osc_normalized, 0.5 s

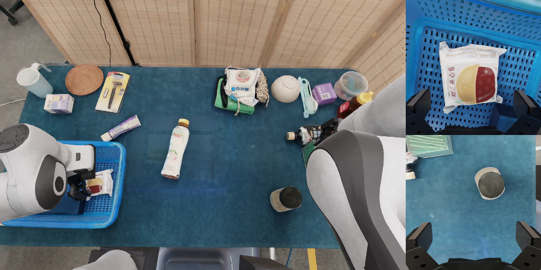R 331 -246 324, 1 -1 -100, -100 0 -1, 85. L 266 377 89, -6 -2 -100, -95 -30 6, 85. Camera 172 -1 830, 36 4 -93, 12 -99 0

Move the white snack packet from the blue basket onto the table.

[0.000, 0.000, 0.000, 0.000, 0.000, 0.000, -1.00, 0.000, 0.000, -0.021, 0.000, 0.000, 0.000, -1.00]
